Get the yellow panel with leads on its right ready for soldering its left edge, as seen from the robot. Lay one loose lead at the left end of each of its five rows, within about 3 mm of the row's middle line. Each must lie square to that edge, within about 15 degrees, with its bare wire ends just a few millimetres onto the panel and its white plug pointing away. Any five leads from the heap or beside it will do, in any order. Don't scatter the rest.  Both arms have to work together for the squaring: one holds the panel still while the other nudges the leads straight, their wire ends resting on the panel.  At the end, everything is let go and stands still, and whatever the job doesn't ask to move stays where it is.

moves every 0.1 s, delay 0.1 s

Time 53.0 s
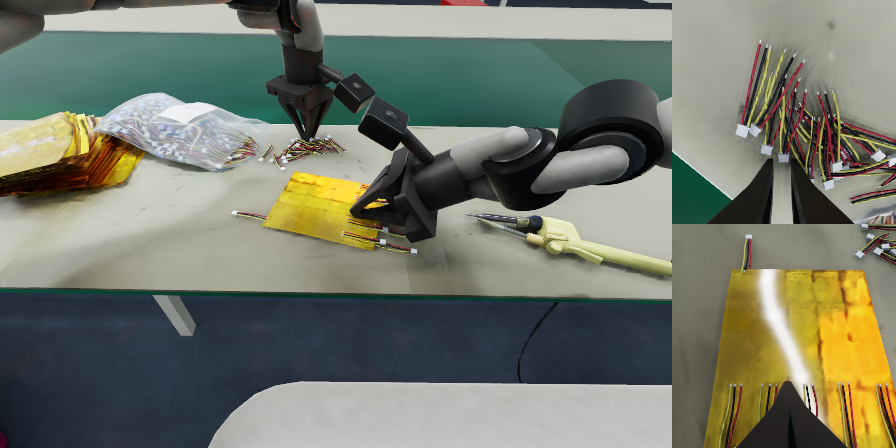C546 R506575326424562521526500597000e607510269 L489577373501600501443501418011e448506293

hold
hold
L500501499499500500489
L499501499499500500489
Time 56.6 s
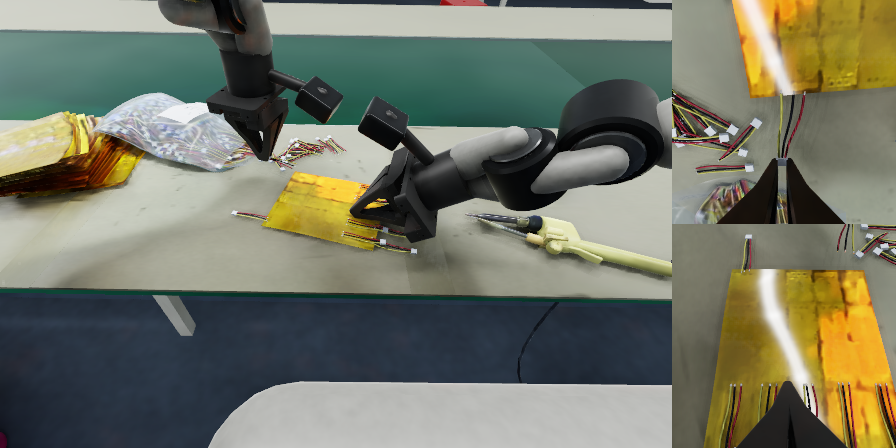C546 R506575327424562521526500597000e607510269 L474570345501600499468500405005e435494268

L490501483501494500495
L493502486501495501495
L494504488501495501495
L495504489500496500495
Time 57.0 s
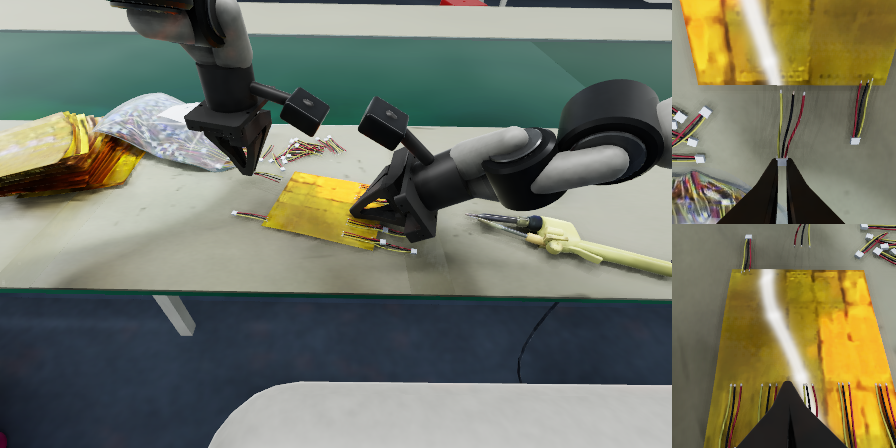C546 R506575327424562521526500597000e607510269 L471570339500600500475500403005e433493261

L495504492500497500495
L496504492500497500495
L498504493
L498505495
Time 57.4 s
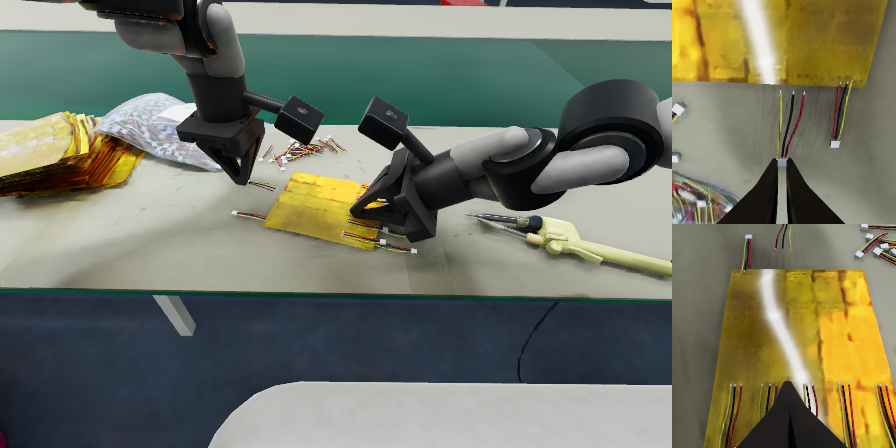C546 R506575327424562521526500597000e607510269 L469571336501600500478500402005e432493258

L498507497
L498508497
L499506498
L499504499
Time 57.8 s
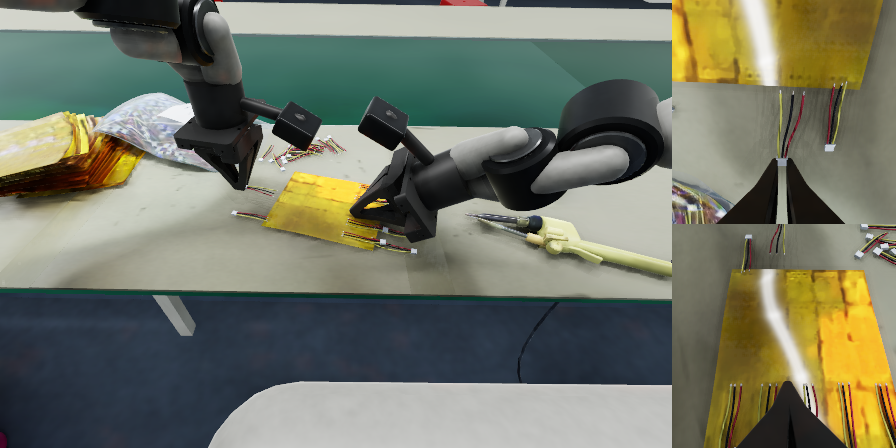C546 R506575327424562521526500597000e607510269 L469573335501600500478500402005e432493258

L499503500
L499503500
L499503500
L499503500
L500503499
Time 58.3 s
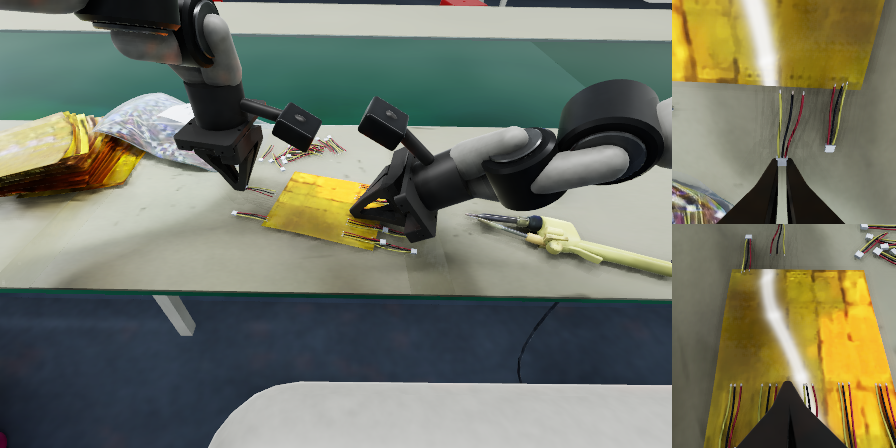C546 R506575327424562521526500597000e607510269 L469573335501600500479501402005e432493258

L500502499
hold
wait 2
L500503500501501503495
L500506500501502505495
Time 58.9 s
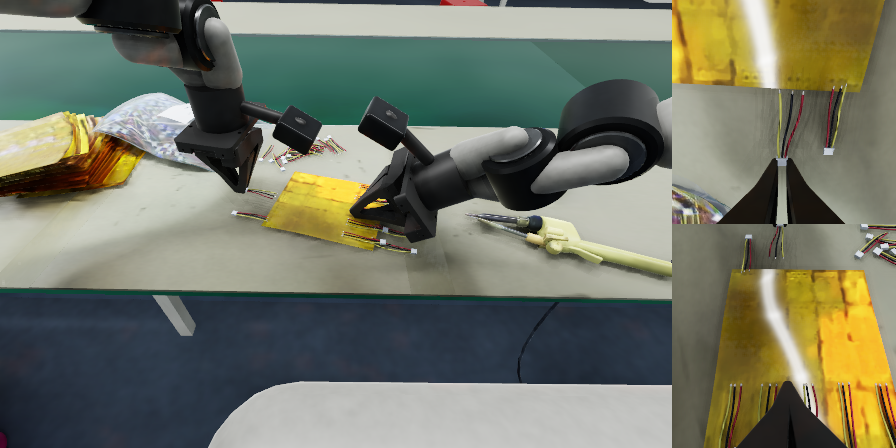C546 R506575327424562521526500597000e607510269 L469574335500600500479500402005e432493258

L501505500502503505495
L501503501502503504495
L500501501501501504495
L500500502501501503495
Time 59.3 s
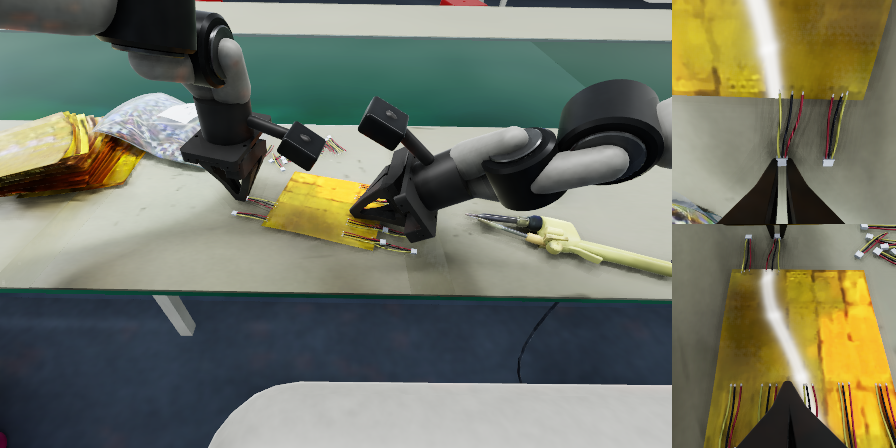C546 R506575327424562521526500597000e607510269 L469576335494600501477500403005e433493259

hold
hold
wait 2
L500500501501501500514
L500500500500500500506
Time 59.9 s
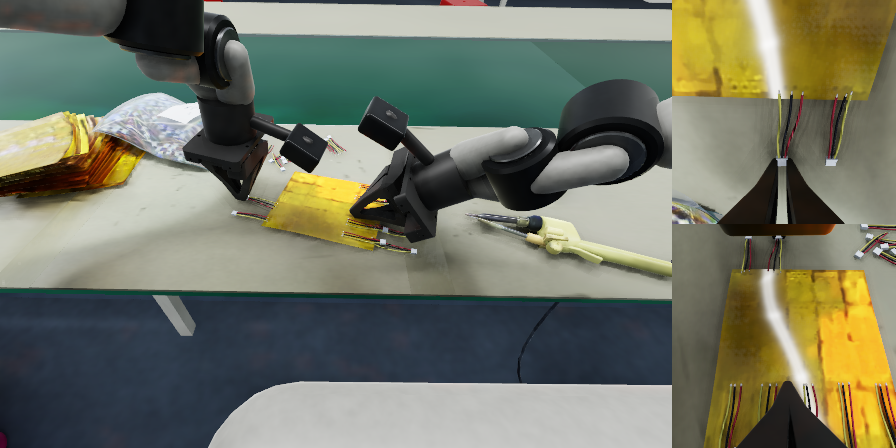C546 R506575327424562521526500597000e607510269 L469576335493600502476500403006e433493260

hold
hold
hold
hold
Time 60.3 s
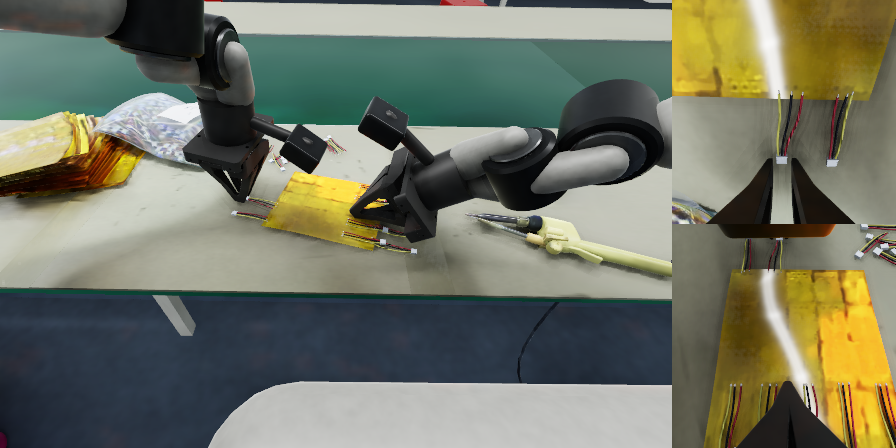C546 R506575327424562521526500597000e607510269 L469576335493600502476500403011e433493259

hold
L499500499
L498500498
L498499497
L498499495
L499500495
L499501497
L500501498
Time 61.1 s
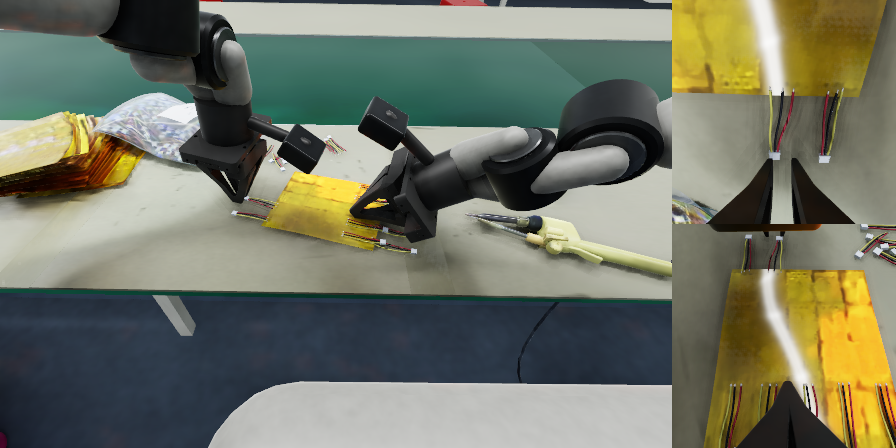C546 R506575327424562521526500597000e607510269 L468576334493600502476500403011e433493258

L500501498
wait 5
L501500503
L503500506
L502499506
L501501504
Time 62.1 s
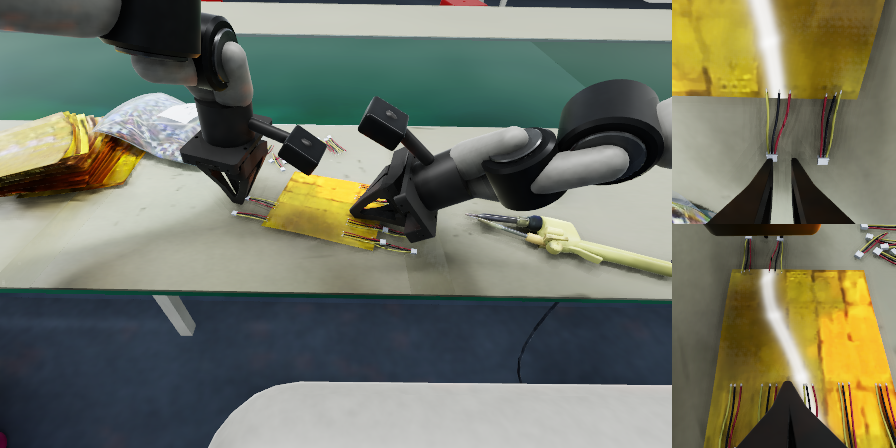C546 R506575327424562521526500597000e607510269 L469576334492600502476500403011e433493258

L499504501
L499503498
L498500496
L498500496
L498501497
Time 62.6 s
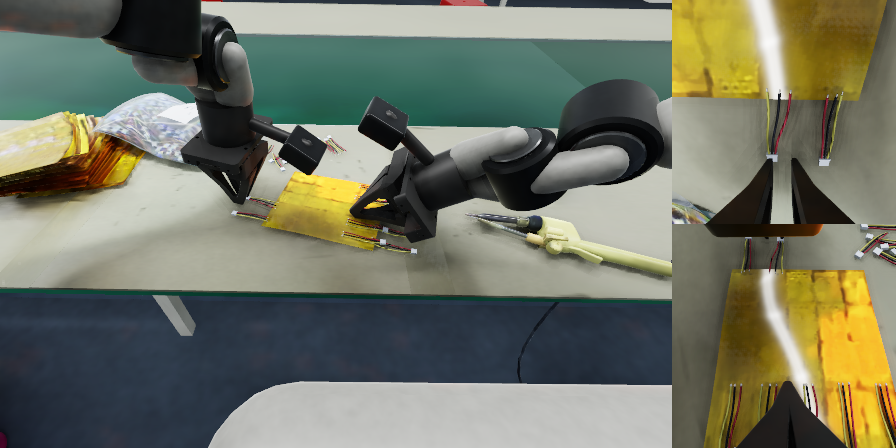C546 R506575327424562521526500597000e607510269 L468576333493600502476500403011e433493258

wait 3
L501500503
L503500506
L503499506
L501501504
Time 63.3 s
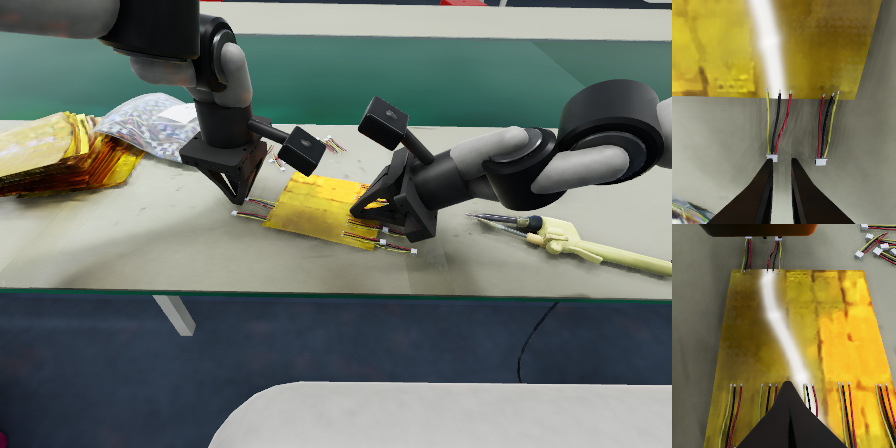C546 R506575327424562521526500597000e607510269 L469576334492600502476500403011e433493258

L500503502
L499502499
L498500497
L497499498
L498501498
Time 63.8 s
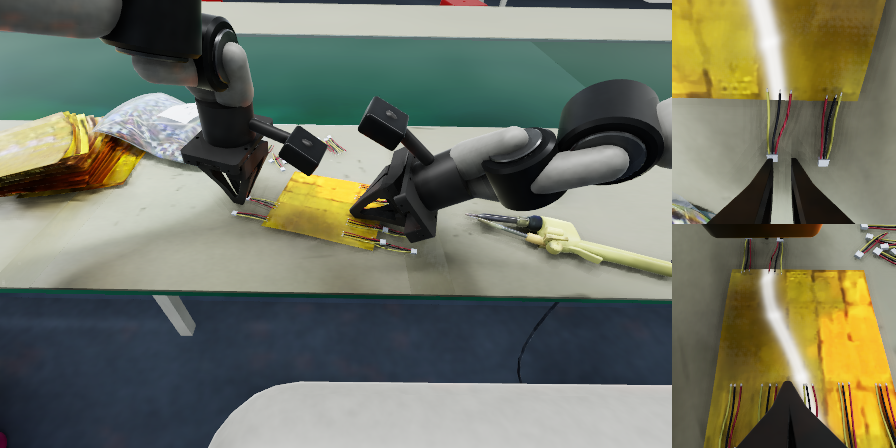C546 R506575327424562521526500597000e607510269 L468576333493600502476500403011e433493258

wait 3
L501500503
L502500506
L502499507
L503502503
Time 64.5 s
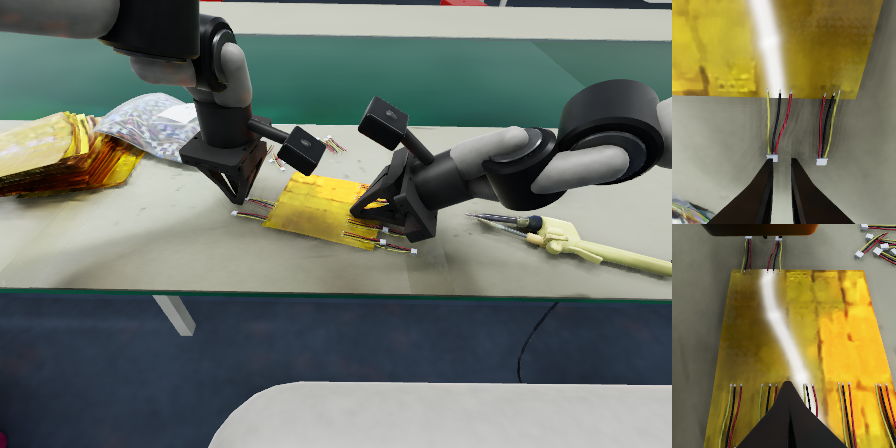C546 R506575327424562521526500597000e607510269 L468576334492600502476500403011e433493258

L503503501
L503503501
L503502502
L502502500
L501501498
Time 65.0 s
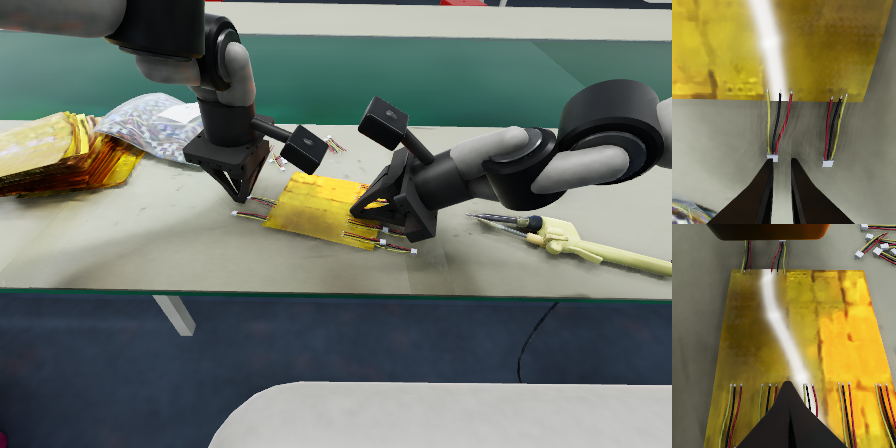C546 R506575327424562521526500597000e607510269 L469576334492600502476500403011e433493259

L500501497
L499500497
L499501498
hold
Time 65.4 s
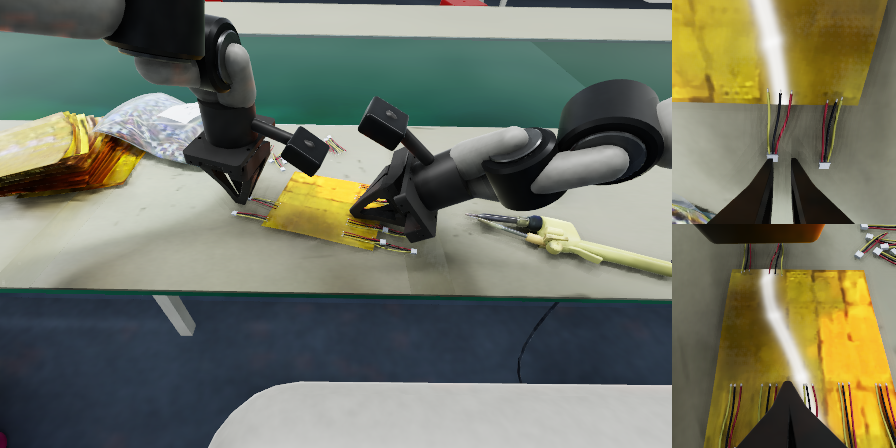C546 R506575327424562521526500597000e607510269 L469576334492600503475501403011e433493259

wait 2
L501500502
L503500505
L502500506
L501502504
L499503503
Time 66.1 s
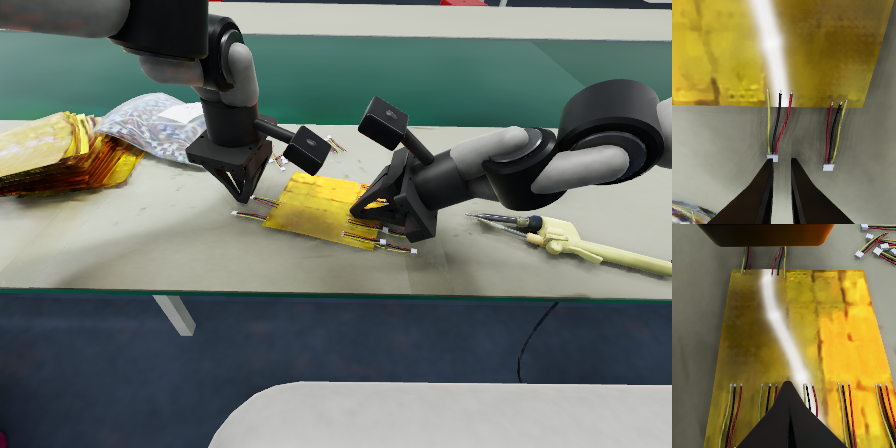C546 R506575327424562521526500597000e607510269 L470576334492600503475501403011e433493259

L498502500
L498501496
L497501495
L497501496
L498501498
hold
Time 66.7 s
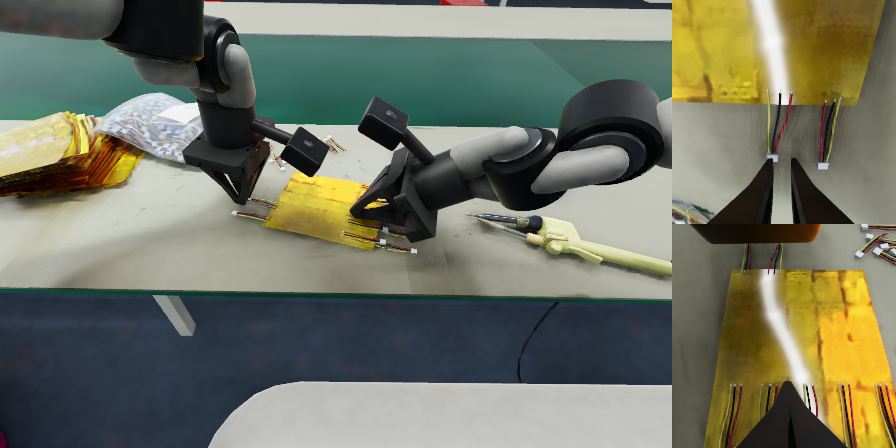C546 R506575327424562521526500597000e607510269 L469576334493600503475501403011e433493258

hold
L501500502
L503500505
L502500505
L501502504
L500503503
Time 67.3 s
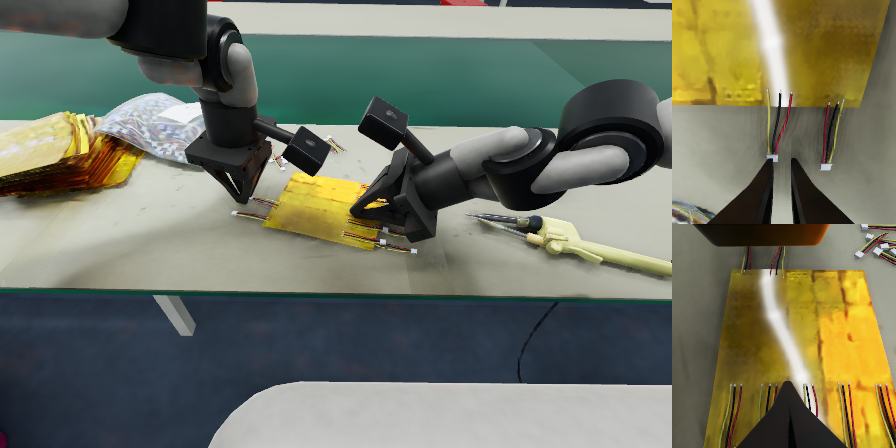C546 R506575327424562521526500597000e607510269 L470576334492600503475501403011e433493259

L499503500
L498502497
L497501495
L497501496
L498502498
L499502499
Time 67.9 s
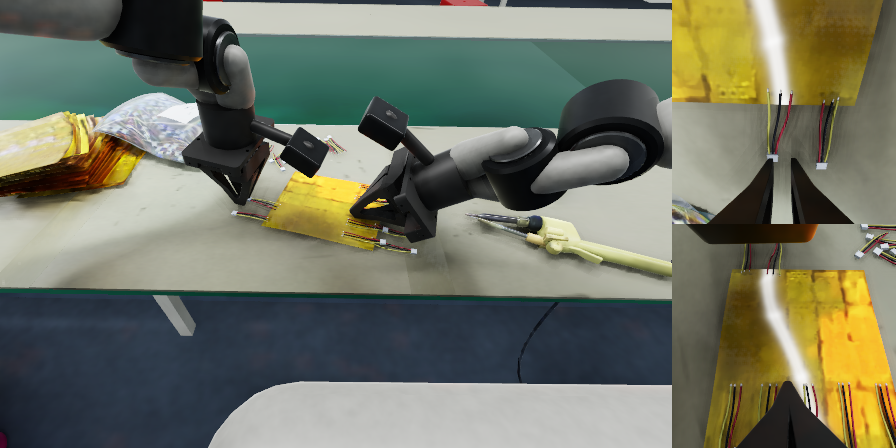C546 R506575327424562521526500597000e607510269 L469576333493600503475501403011e433493258

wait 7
L500498500
L501494501
L502493501499500499500
L504493503500500497500
L505495505501500494500
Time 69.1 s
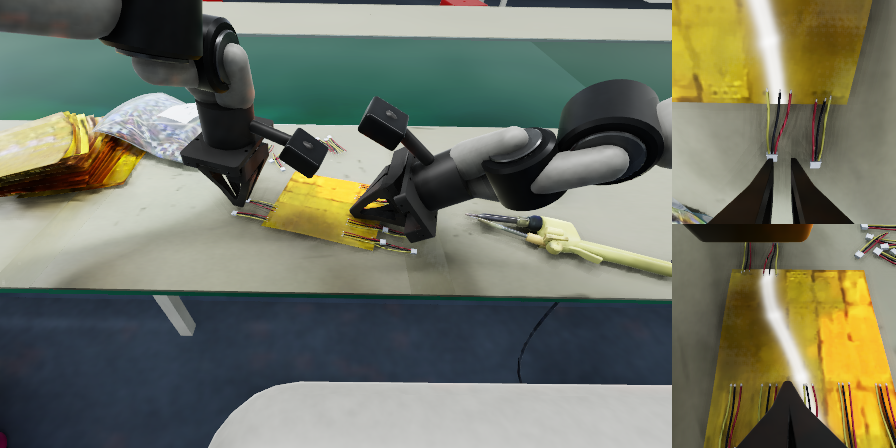C546 R506575327424562521526500597000e607510269 L469576332493600501476499403011e433493258

L506497506500501493500
L506497507501501495500
L505497506502500497500
L505496505
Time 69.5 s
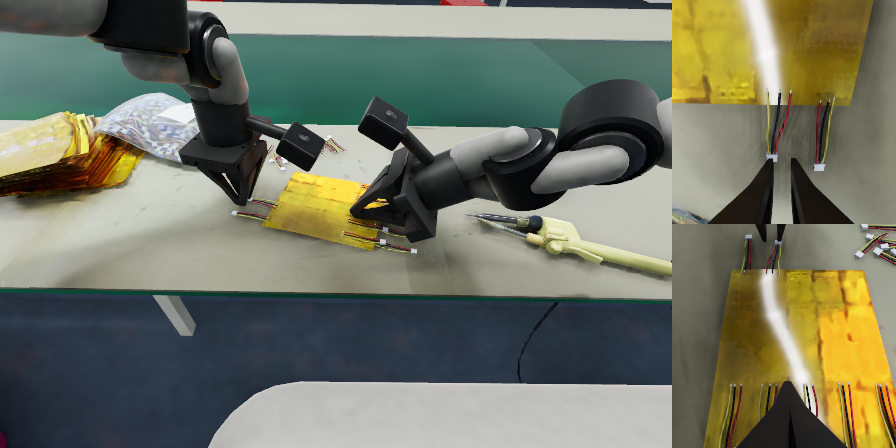C546 R506575327424562521526500597000e607510269 L470576333499600499476499403011e432494258

L504496505
L504496505
L504496505
L503496504
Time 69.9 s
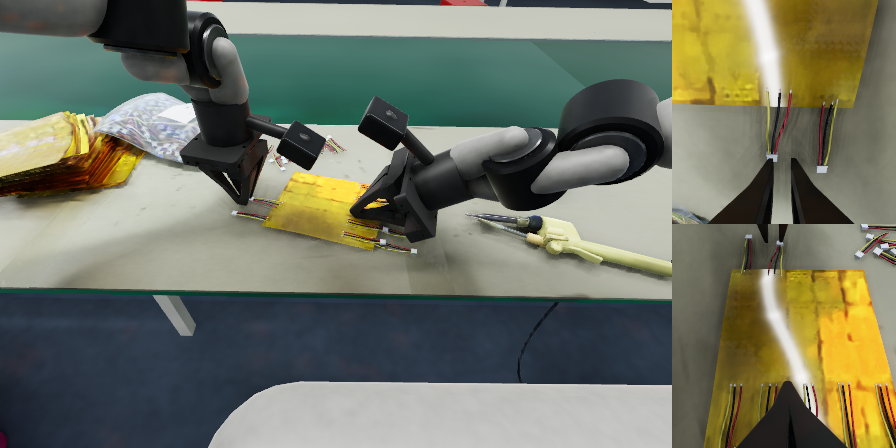C546 R506575327424562521526500597000e607510269 L470576333500600500476500403011e432494258

L502497502
L501497502
L501498502
L500498502
hold
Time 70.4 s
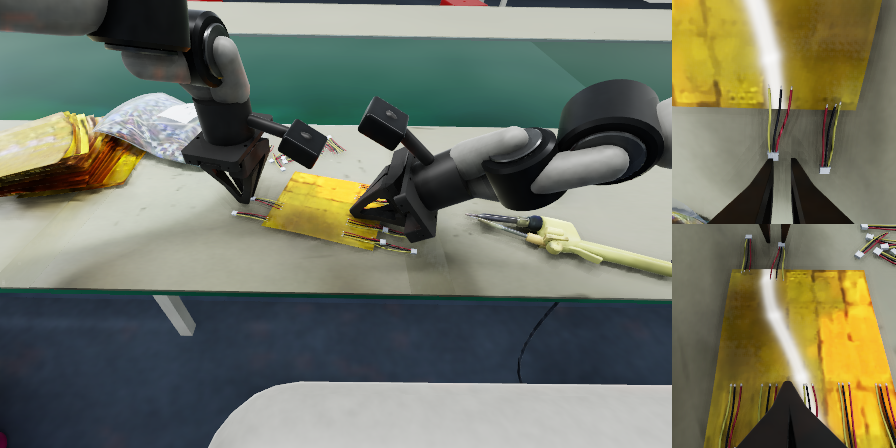C546 R506575327424562521526500597000e607510269 L470576334500600501476501403011e432494258

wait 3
L502500501500500500509
L505500503500500500509
L505503502499500500506
L502505500
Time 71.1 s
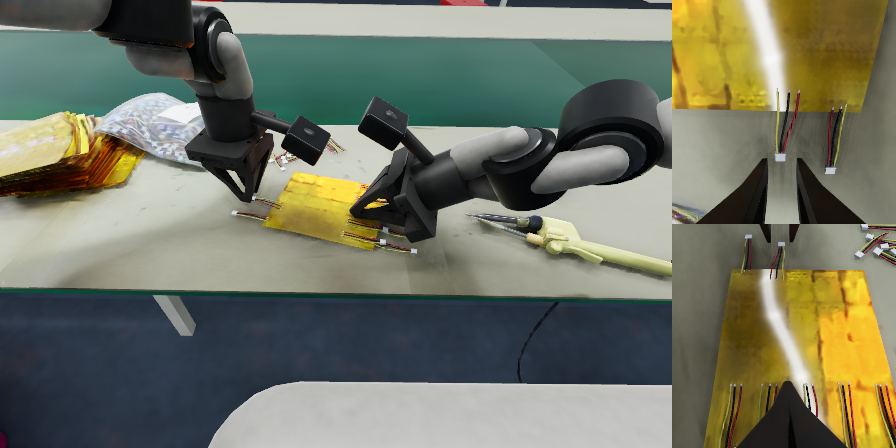C546 R506575327424562521526500597000e607510269 L472575335500600501475501403018e432494259

L499506499
L499504499
L499503499
L499503499
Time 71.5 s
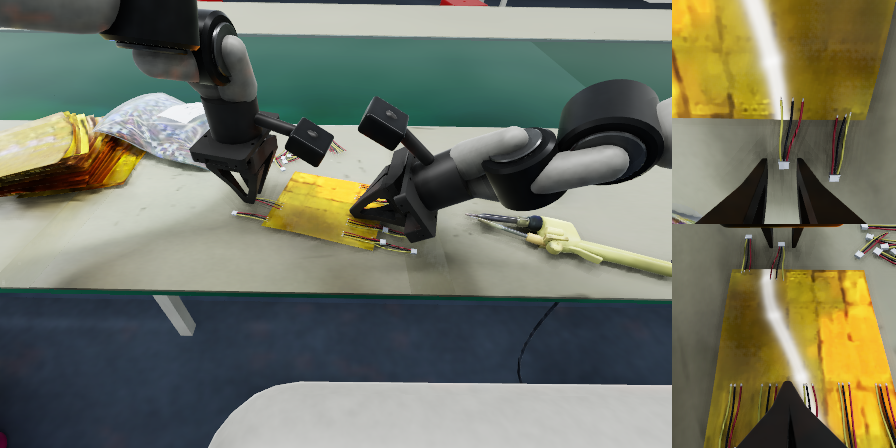C546 R506575327424562521526500597000e607510269 L472576335501600501475501403018e432494260

L499503499500499501481
L499503499500499501481
L500502499500500500493
L499502499500500500495
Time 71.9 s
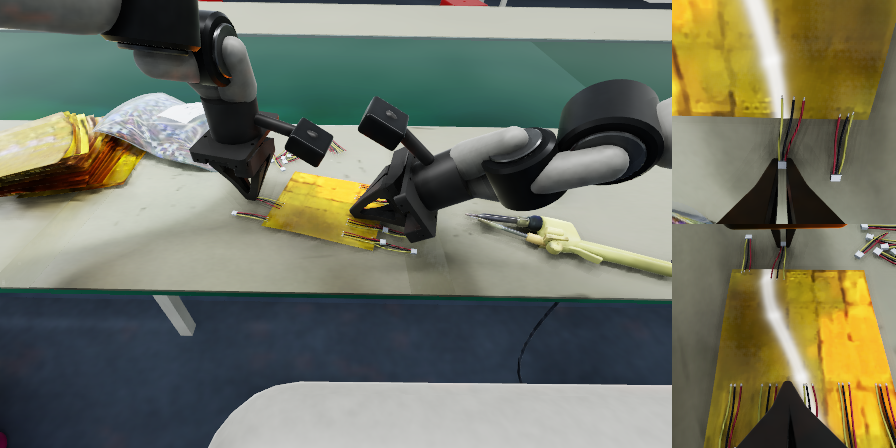C546 R506575327424562521526500597000e607510269 L472576335500600501475501403005e432494260

L499502499500500500495
L499501499500500500495
L500501499
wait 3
L497499499500498500495
L494497498500496500495
L493497496499494501495
L493497495499492500495
L497498496500495500495
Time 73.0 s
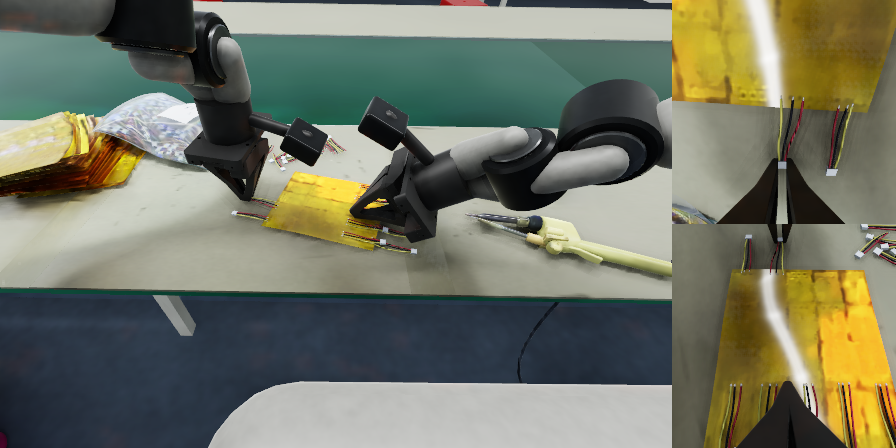C546 R506575327424562521526500597000e607510269 L470576334500600501482501402005e432494259

L498498497500497500495
L498498497500497500495
L499498498
L500498499
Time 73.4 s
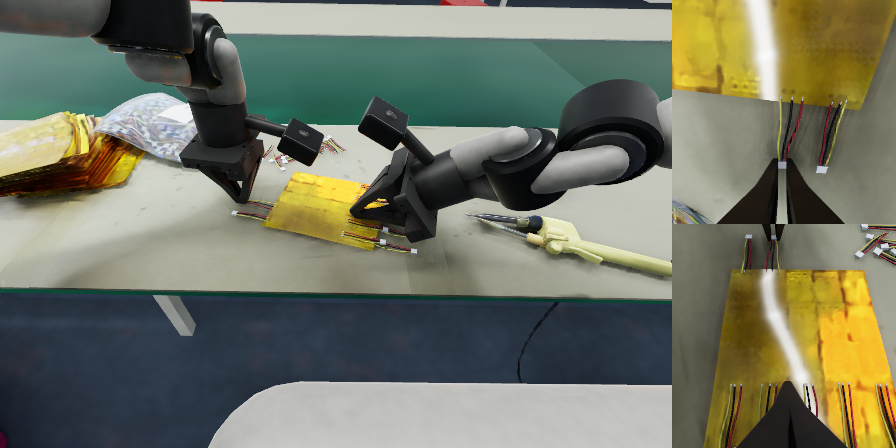C546 R506575327424562521526500597000e607510269 L469576333499600501486501401005e432494258

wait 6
L501499500
hold
hold
L501500500500500500514
L500500500500500500506
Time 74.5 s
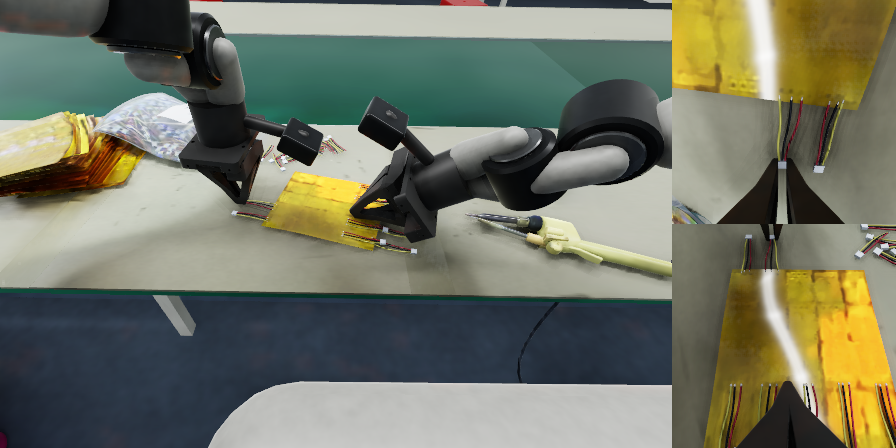C546 R506575327424562521526500597000e607510269 L469576333500600501486501401006e432493258

hold
hold
hold
hold
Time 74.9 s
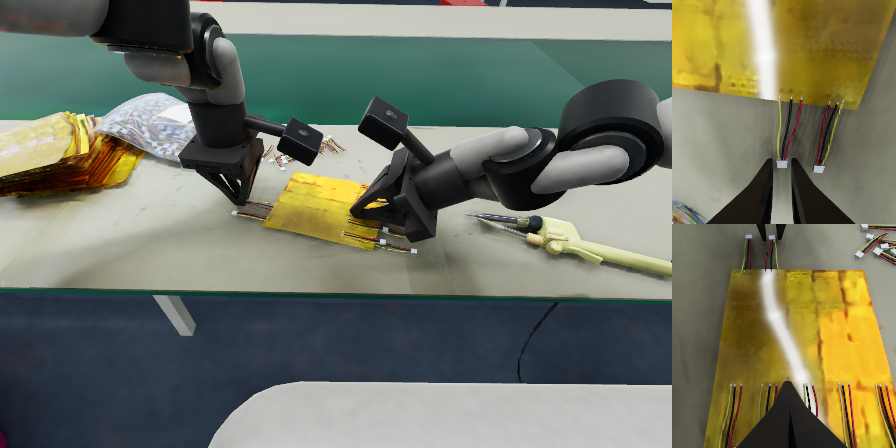C546 R506575327424562521526500597000e607510269 L469576333500600500487500401011e432493258

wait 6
L499499501
L500498502500500500509
L500496503500500500509
L501492504500500500506
L501488504
L505488513
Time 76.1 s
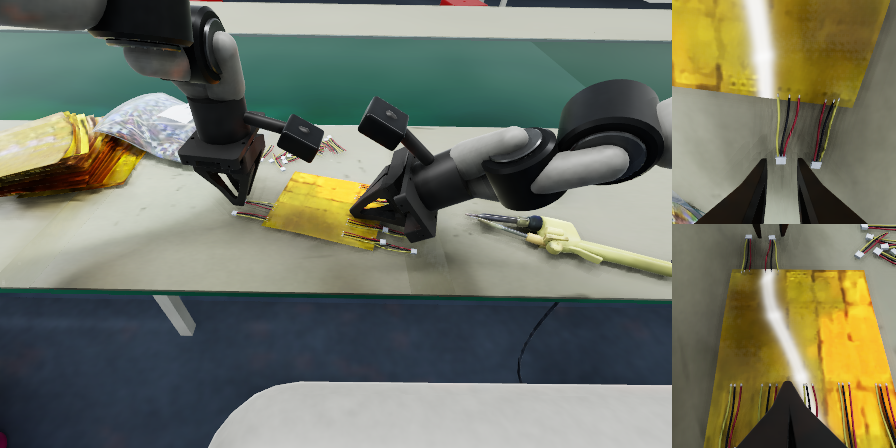C546 R506575327424562521526500597000e607510269 L469574333499600500487500401019e433493259

L510489522
L514494530500501500492
L516502531499501500492
L516504531499502500495
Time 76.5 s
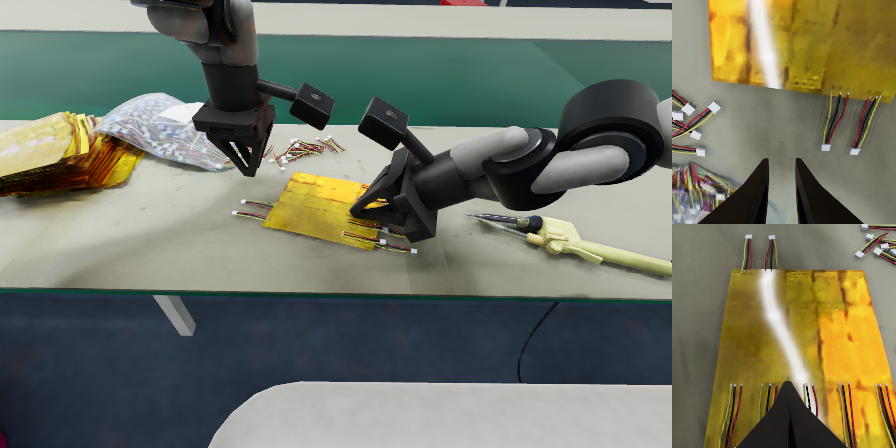C546 R506575327424562521526500597000e607510269 L474570344500600501486501401011e436493266

L516504532499508500500
L515503531499512500500
L512504526500511500500
L507503514500507500500
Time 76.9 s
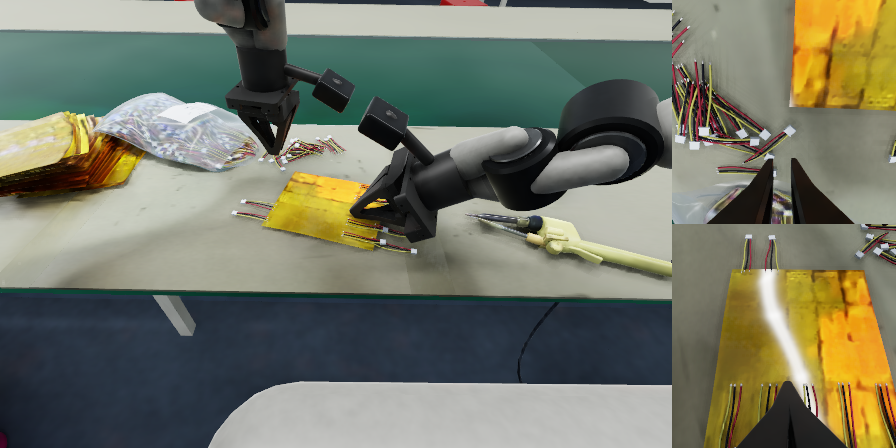C546 R506575326424562521526500597000e607510269 L480570355500600501474501403011e440496276

L505502512500506500500
L505501515500506500500
L506502515500505500500e502510514
L505503511499505500500
